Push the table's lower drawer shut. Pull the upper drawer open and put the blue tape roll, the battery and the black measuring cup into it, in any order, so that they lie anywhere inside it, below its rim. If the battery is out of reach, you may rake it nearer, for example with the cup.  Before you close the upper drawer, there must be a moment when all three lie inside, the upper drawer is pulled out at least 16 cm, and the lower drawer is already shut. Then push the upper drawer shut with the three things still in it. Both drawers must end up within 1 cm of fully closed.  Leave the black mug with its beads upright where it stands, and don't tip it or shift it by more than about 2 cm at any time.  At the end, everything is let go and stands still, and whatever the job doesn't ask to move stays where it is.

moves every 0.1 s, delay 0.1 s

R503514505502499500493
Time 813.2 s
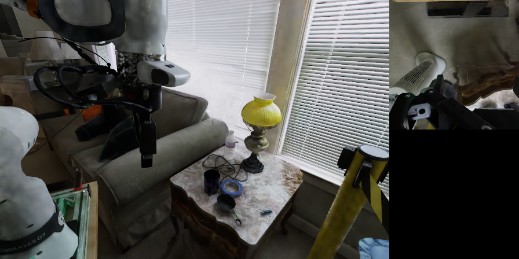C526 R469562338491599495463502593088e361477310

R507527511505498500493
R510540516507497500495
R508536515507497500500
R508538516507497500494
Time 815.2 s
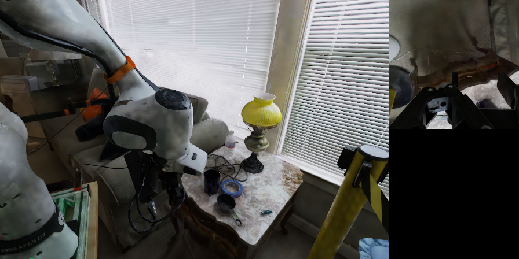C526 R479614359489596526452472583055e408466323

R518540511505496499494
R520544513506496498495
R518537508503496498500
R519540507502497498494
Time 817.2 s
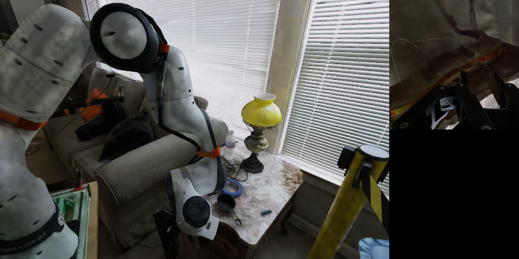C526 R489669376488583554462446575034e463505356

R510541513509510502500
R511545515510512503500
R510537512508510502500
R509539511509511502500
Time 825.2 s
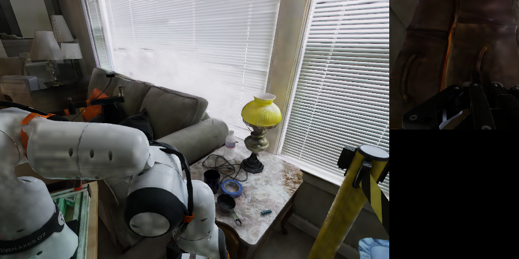C526 R499700397510515598501401515007e478571328

R454500456497499502493
R456500459497499502493
R455500458497499502493
R456500458497499502493
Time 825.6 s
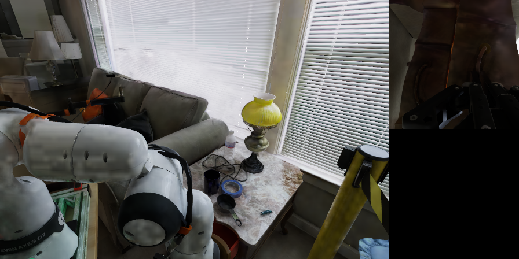C526 R489700388510514598501401514007e479571323

R458499460497499502493
R466499468497499502493
R470499472497499502493
R474499475497499502493
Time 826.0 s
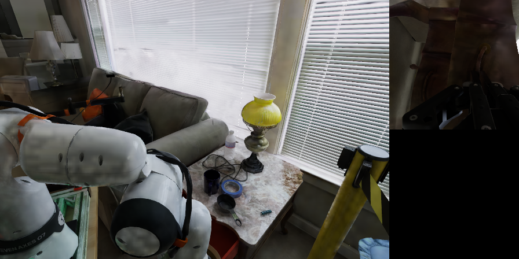C526 R481700380510515598501401515007e478571319

R475499477497499501493
R477499478497499501493
R478499479497499501493
R480499481497499501493
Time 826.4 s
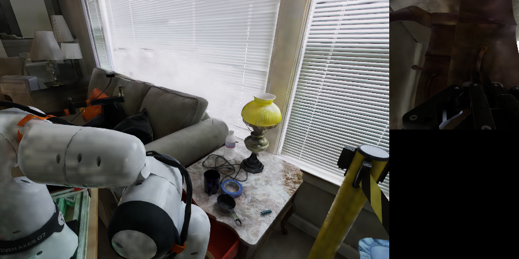C526 R477700376510515598501401515007e478571318

R481499482498499501493
R481499482
R481499482
R482499483
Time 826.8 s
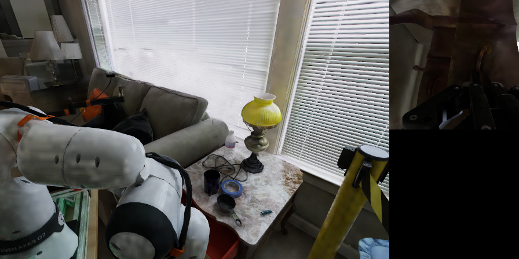C526 R475700374510516598501401516007e478571316

R485499486e500496490
R487499488e500496491
R488499489
R490499490
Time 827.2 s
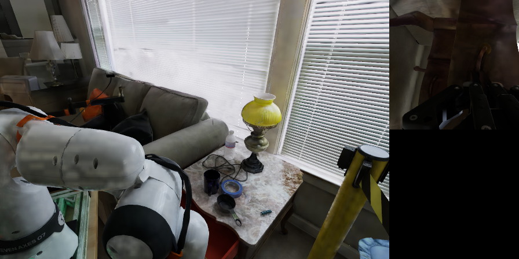C526 R473700372510516598501401516007e478571315

R491499491
R492499492
R493499494
R496499496
